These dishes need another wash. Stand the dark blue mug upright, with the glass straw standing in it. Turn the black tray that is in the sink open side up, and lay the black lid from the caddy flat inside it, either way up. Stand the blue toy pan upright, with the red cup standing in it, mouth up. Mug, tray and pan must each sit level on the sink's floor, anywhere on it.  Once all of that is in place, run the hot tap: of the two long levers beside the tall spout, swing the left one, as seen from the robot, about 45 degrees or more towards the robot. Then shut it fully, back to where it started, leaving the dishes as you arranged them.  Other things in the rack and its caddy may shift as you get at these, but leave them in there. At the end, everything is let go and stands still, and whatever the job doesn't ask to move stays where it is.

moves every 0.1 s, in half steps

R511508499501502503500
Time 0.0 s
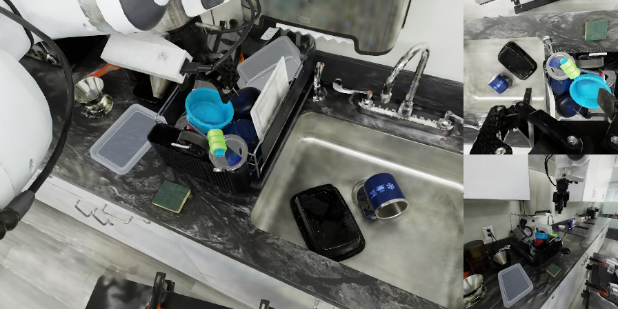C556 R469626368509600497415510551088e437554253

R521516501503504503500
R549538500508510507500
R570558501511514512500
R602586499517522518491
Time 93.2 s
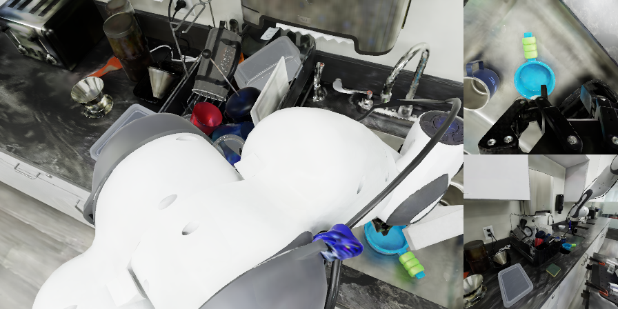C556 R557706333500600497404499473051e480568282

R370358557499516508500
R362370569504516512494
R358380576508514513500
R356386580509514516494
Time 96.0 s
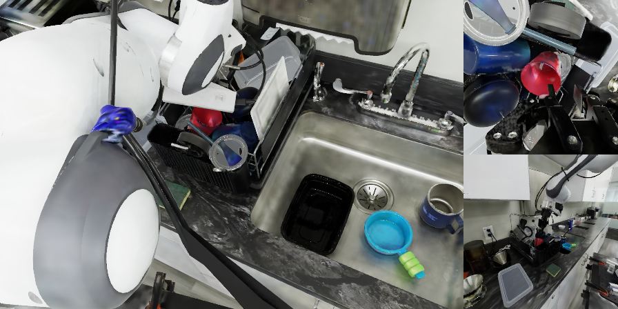C556 R453667403473594520405470509032e448557283

R498500518
R501502511
hold
hold
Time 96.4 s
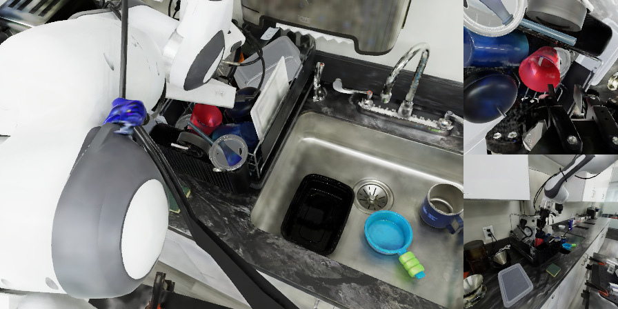C556 R452668405472594520405470509032e449558285

R500498494
R500498494
R500498494
R500498494
R500498494
R500498494
R500498494
R500498494
R500498494
R500498494
R500498494
R500498494
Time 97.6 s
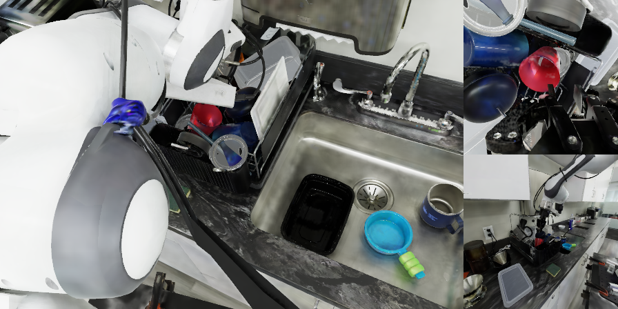C556 R452667405472594519405470509032e449558285

R499500496
R499502496
hold
hold
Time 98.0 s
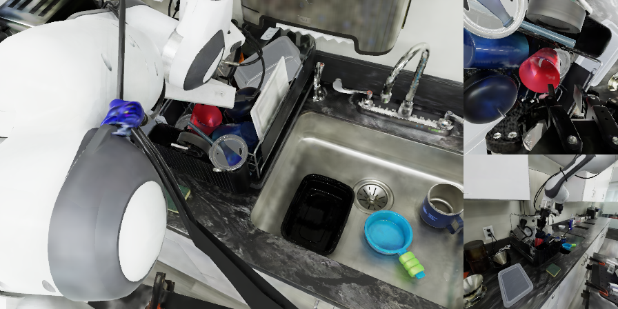C556 R452668404472594519405470509032e449558285

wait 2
R497514503
R492528506
R483554511498500499500
R478576520
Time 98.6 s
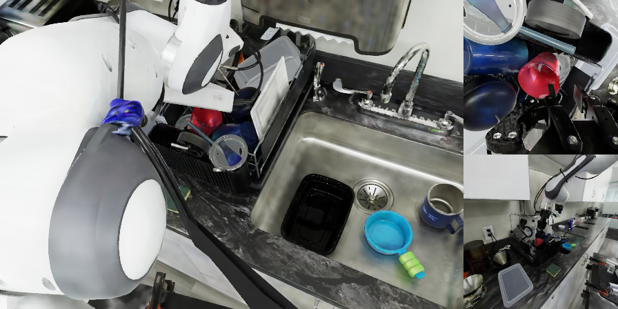C556 R451669403472594518405470509032e449558285

R478584526
R481584531
R488566530
R493548527
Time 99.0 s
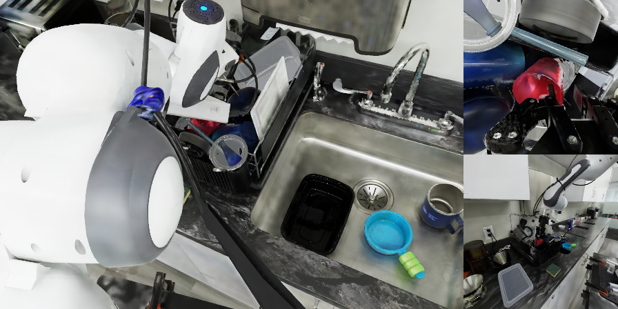C556 R448681404473595516405471509032e451561291

R498528525
R501516522
R501508522
R501506522
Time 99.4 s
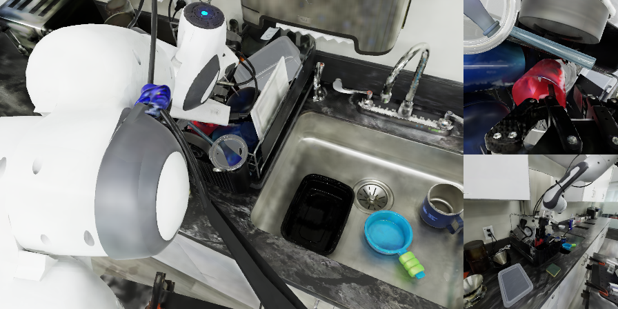C556 R447683404472595516405471509032e452561292

R501508522504500499468
R501508522504500499468
R500508519502500501472
R497508514502500501482
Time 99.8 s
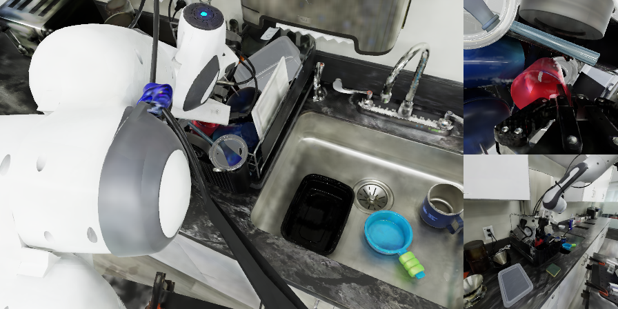C556 R448683406473595518405471509006e452562293

R499504510501500503492
R501502504499500502495
R503490503499500502495
R506480502499500502495
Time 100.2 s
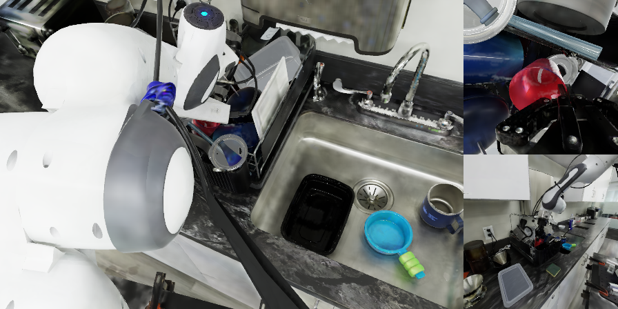C556 R448683407473594518405471509005e452562294

R513446498
R520416492
R524384479
R524360466
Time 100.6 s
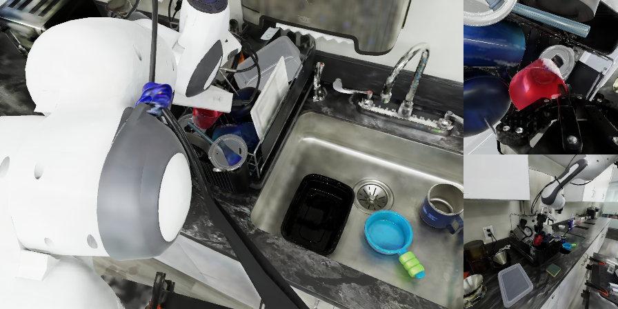C556 R450677410472594519405470508005e452561292

R518370460
R512392458
R505432461
R498462468
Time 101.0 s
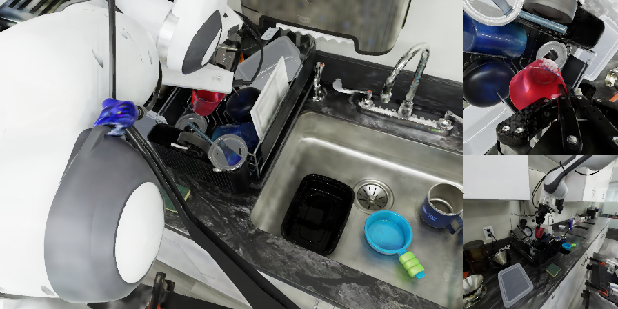C556 R453660407474595519404472508005e448558284

R496482473
R496490475
R497490478
R497490478
